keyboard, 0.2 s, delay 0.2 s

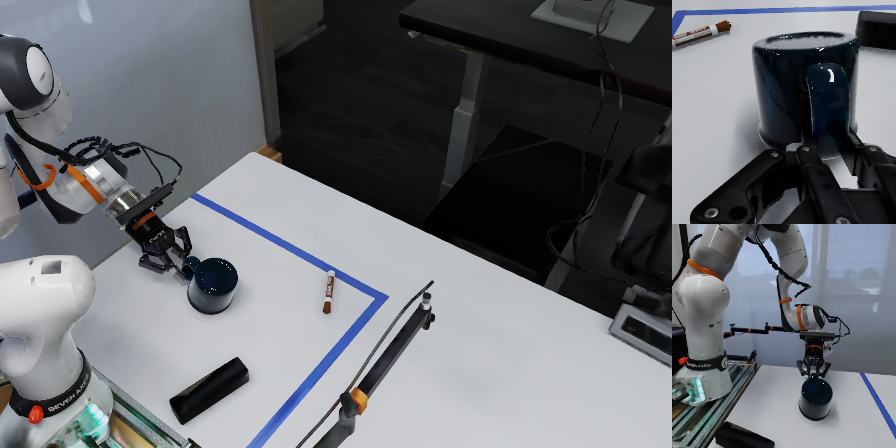R -338 975 853, 69 51 -51, -61 3 -80, 26. Camera 1045, 0 70 72, 100 0 0

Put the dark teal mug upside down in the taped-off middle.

> a1 f6 w1 j1 x26
